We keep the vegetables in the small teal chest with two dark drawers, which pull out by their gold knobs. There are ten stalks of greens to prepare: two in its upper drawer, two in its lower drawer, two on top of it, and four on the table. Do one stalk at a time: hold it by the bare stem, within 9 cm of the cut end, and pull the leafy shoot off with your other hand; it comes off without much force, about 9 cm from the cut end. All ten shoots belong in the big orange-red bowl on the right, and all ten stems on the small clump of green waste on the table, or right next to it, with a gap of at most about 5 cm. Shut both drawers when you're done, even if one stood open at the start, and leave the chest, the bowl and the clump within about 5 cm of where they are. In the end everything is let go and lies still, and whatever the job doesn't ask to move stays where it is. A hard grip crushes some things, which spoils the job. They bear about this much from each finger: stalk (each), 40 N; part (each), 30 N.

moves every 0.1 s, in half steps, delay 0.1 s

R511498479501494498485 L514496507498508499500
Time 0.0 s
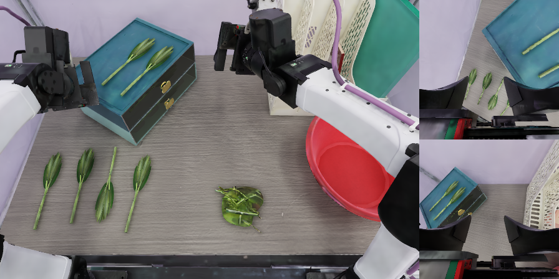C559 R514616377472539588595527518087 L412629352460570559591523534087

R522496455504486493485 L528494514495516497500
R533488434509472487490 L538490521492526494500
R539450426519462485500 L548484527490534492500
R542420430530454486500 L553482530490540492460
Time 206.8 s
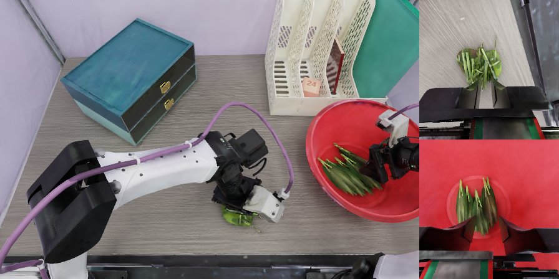C559 R606665324462575554583502555059 L515669297534591477448498415020

L503498503
L503498503
L503498503
L503498503
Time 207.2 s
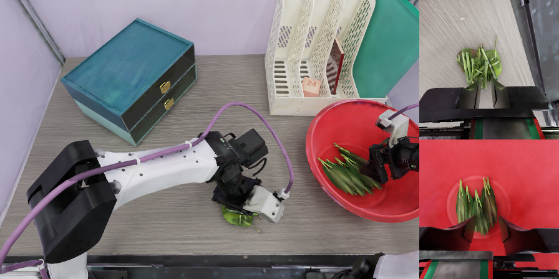C559 R606665324462575554583502555059 L515669297534591477448498415020

R500470500 L498474507501492498500
R500440500 L494450508501484498500
R500410500502498501500 L484440510501476498500
R500390500504496501500 L474432513503468497500
R495384495505492503500 L467426517505464497500
R487414489501492504500 L468440518505470497500
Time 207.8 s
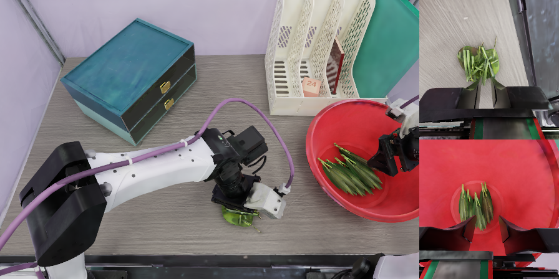C559 R608652326463574556583500555059 L514662297537591480457497410020

R474422486500490506500 L455456518504468501500
R464420486500490506500 L446470516501466504500
R459404494501490506500 L438470516501462506500
R464414497505490503500 L451470517503468503500
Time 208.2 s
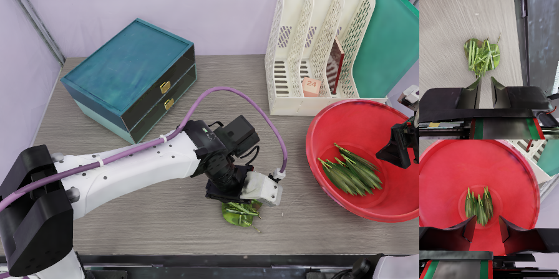C559 R607644326460573555583502556059 L510658299539591484468497405020

R443428502503490505500 L453466518504468501514
R419446508501488506500 L451468517504466501514
R405446516500488508500 L440468517505462503510
R427450514503492505500 L451472517504470501500
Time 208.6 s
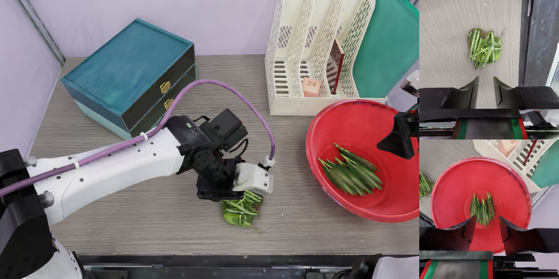C559 R598635328456572554579503562059 L504654301541591490484497401034

R430460518503496505500 L453470518506470500500
R424474519505498505500 L451474517504468501500
R410484529505496503500 L440474517505462503500
R427490522506498500500 L448476515505468503500
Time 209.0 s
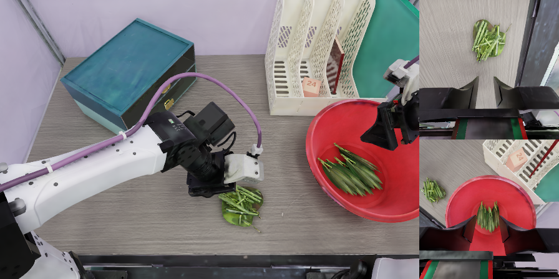C559 R589631331452570553577504564059 L500651302542591495495497400034

R434500523504500501500 L449474517505468503500
R436506526 L449476517505468503500
R428510533504502499500 L440476517503464503500
R438506526 L448480513505468503500
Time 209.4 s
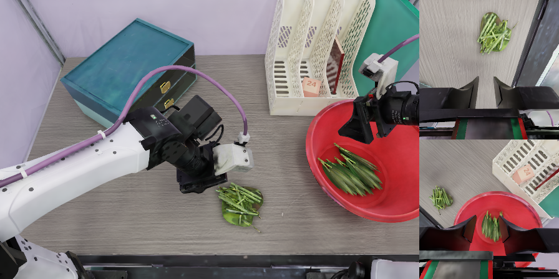C559 R575631335447567552573506568059 L493647305541591502511497401034

R443504527505504497500 L448476513504468501500
R442504531507504496500 L448476513505466503500
R429508536507502496500 L440476517503462503500
R439508530508502498500 L448480515505468503500
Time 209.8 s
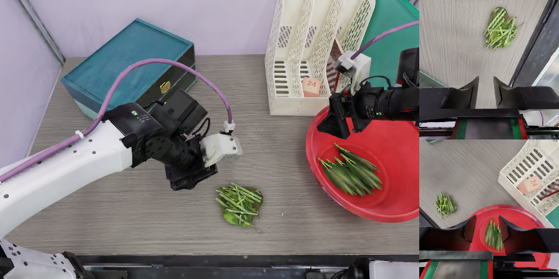C559 R564631339445566551571505570059 L488643307541591508525497403034

R442510533506504499500 L448480513505468503500
R441516537504504499500 L445480512505468503500
R428520543504504499500 L439478513503464503500
R438518534 L447482511505470503500
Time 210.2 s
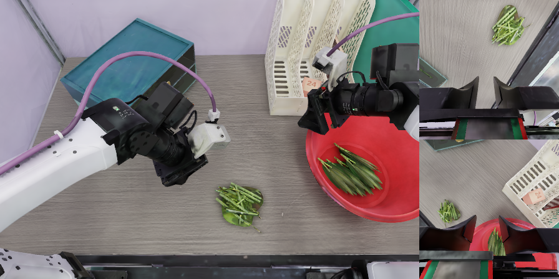C559 R555632342443564551570505571059 L483641308540591513536497407034

R441510537508504498500 L447482511503468503500
R440506542510504498500 L447480511503468503500
R427508547510502498500 L440478515503462503500
R436504541510502498500 L450478513505468503500
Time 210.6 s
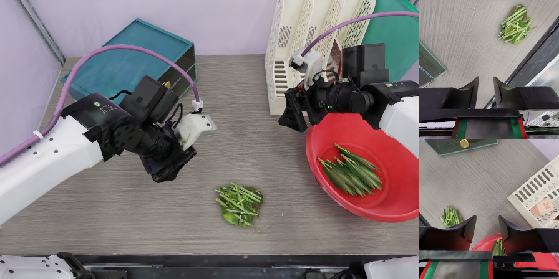C559 R543636345441564548567507574059 L476638310536591518551497414034

R436494547512504499500 L450474515507468502500
R436480555517504502500 L450470515507468502500
R421476563519502501500 L443468519507462502500
R433480554517502502500 L453468518509468502500
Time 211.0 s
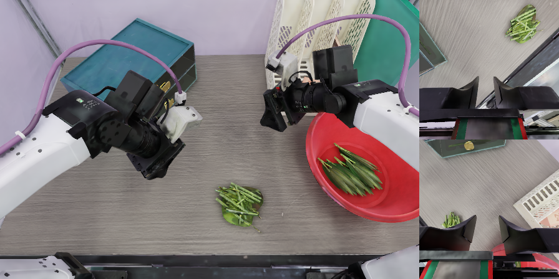C559 R533639349439564547566507575059 L470636311532592521562496422034

R430484551517502502500 L455464519511470501500
R431482553517504502500 L455464519511470501500
R416480558517502502500 L450462521511466501500
R428478551517502502500 L457466519511472501500
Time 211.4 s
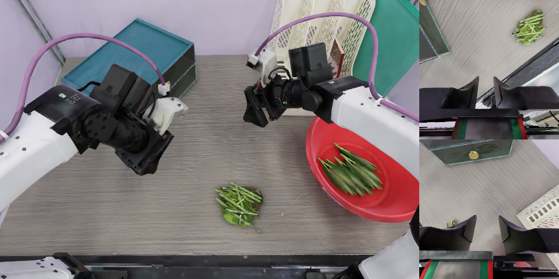C559 R524640353437563546564507577059 L466634312530592525570497429034

R428480549517502502500 L461468516511474501500
R428482549517504504500 L463468516509474502500
R417480556517504504500 L459468517509472502500
R405484555517502504500 L467472515509478502500
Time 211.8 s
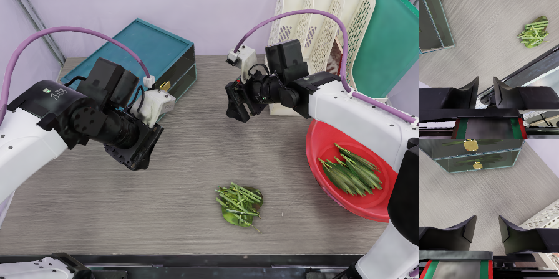C559 R511641358435561546561506579059 L461631314526592528579497438034

R403484555516500504500 L474478511511484501500
R423480548516502504500 L483482506509490502500
R427478547516504506500 L485482508511492501500
R427480545516504504500 L485482508511494501500
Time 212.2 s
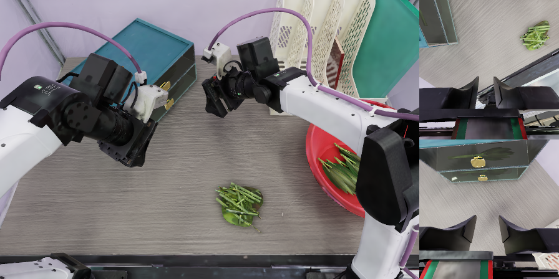C559 R499643363433559544559506581059 L460630314525593529581497441034

R420478549516502506500 L486482510511494501500
R417480546516502506500 L488484509510494499500
R425484537514502505500 L492490508506496500500
R435482535514502505500 L498496507
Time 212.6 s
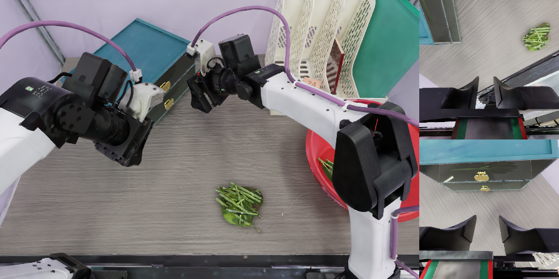C559 R488644368431557544557505582059 L458628315523591533582499443034

R454478530513504503500 L501500506
R459478525513504503500 L503500503
R462480522511506501500 L503502503
R464480521511504501500 L503502503
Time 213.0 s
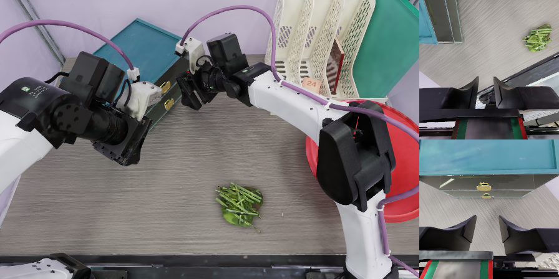C559 R483644371429555545556504583059 L457628315523591534583500444034

R463484518509504502500 L503502503
R468490514506504500500 L503502503
R470490514506504500500 L503502503
R476490510506504499500
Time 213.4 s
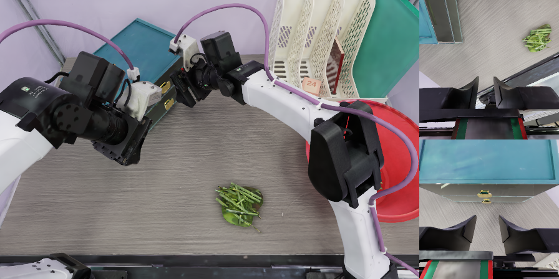C559 R480644373428553545555504583059 L457628315523591534583500444034

R475490508506504499500
R473488509506504499500
R472488511506504500500
R477490508506506499500
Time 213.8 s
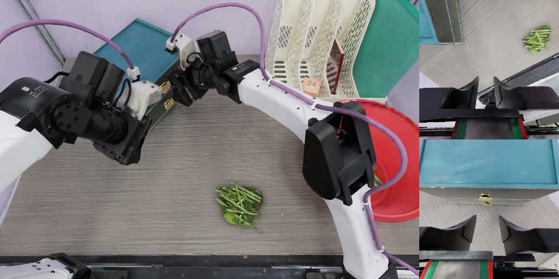C559 R477644374428553545554503584059 L458628316523591534583500444034

R483492504506506499500
R486490503506506499500
R487486505506506499500
R489486505506506499500
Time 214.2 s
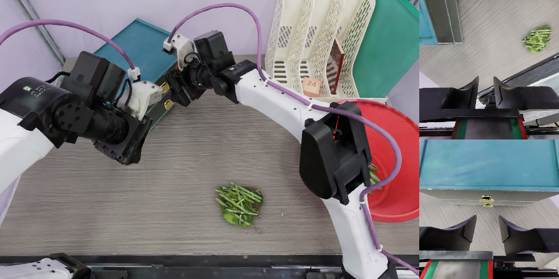C559 R476644374428553544554504584059 L458628316523591534583500444034

R489486505506506499500
R491488504506504500500
R493492504
R497494505
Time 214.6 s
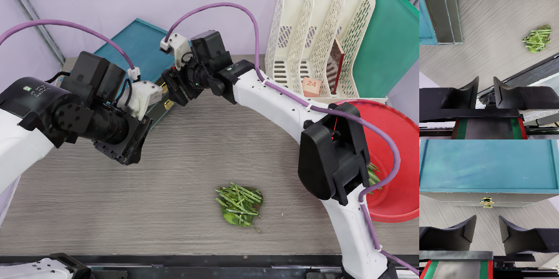C559 R475643374429553546555502583059 L458628316523591534583500444034

R500494506
R500494506
R499494504
R499494504
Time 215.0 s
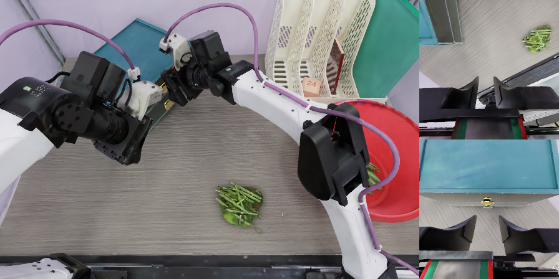C559 R475643374429553547556501583059 L458628316523591534583500444034

R499496504
hold
hold
hold
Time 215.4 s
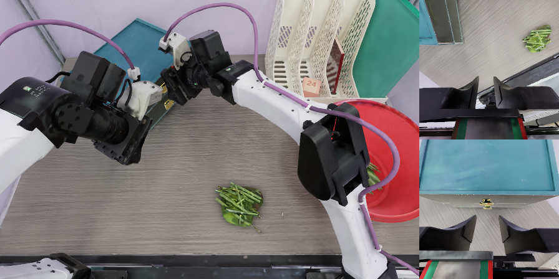C559 R474642374429552548556501583059 L458628316523591534583500444034

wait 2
R490506502
R479508507
R474512513
R471516509
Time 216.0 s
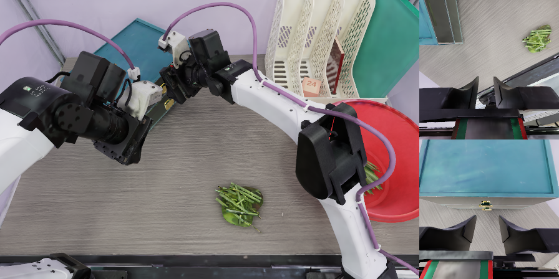C559 R473642376428550548556500583059 L458628316523591534583500444034

R474520502495500497500
R477522498493500496500
R484518494493500496500
R490520492492500494500
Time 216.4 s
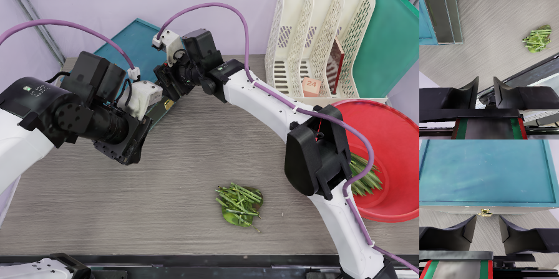C559 R468643379427549549556500583059 L458628316523591534583500444034

R492522494492500494500
R492520494493500496500
R490522494493500496500
R490524492492500494500
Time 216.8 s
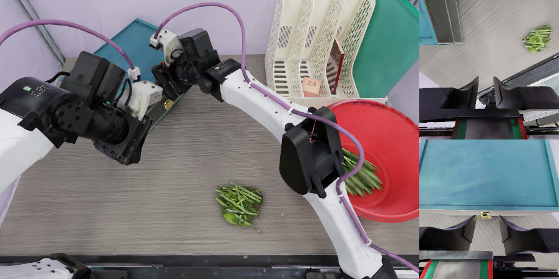C559 R467644380428549549556500583059 L458628316523591534583500444034

R492518492495500495500
R495516489495500495500
R500516485492500494500
R500514485493500496500
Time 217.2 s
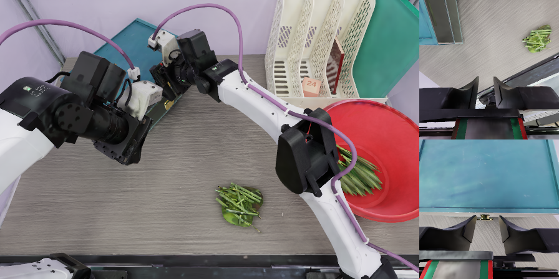C559 R466645381428549549556500583059 L458628316523591534583500444034

R500514485493500496500
R501512487495500495500
R501512487495500495500
R499510490495500495500
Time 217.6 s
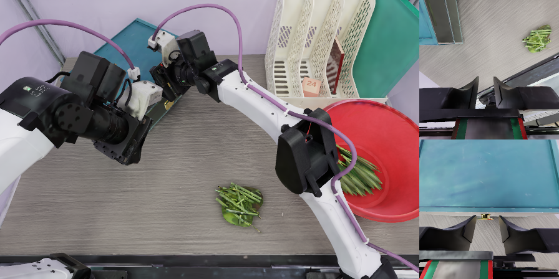C559 R466646380428550548556501583059 L458628316523591534583500444034

R500506494
hold
hold
R499498504
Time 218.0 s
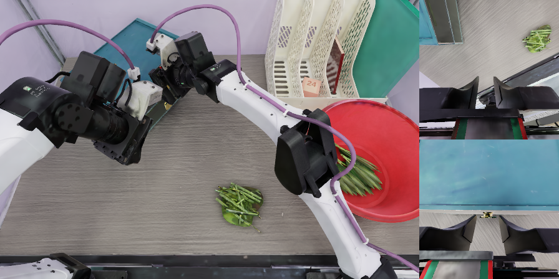C559 R466647378429553547556501583059 L458628316523591534583500444034

R499500504
hold
hold
hold
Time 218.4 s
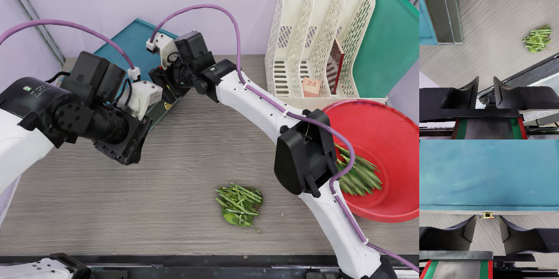C559 R466647379429553547556501583059 L458628316523591534583500444034

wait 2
R500498502502500501492
R500498502502500501492
R500498502502500501484
R500498502500500502484
